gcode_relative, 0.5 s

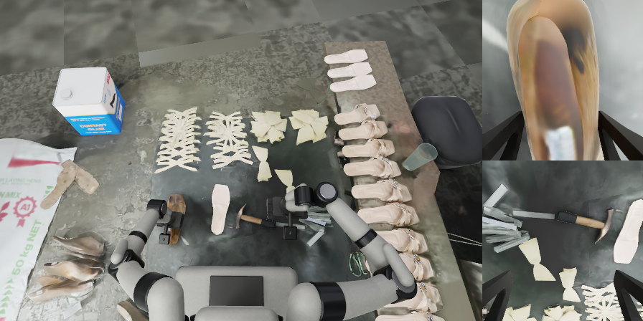R 354 -168 358, -1 2 -100, 1 100 2, 89. L 391 293 40, -1 0 -100, 11 99 0, 64. Camera 80 7 1387, 43 -2 -90, 0 -100 2

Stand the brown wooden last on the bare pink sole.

T2 G91 G1 X34.7 Y-85.7 Z41.8 A0.2 B0.2 C0.4 S23.0
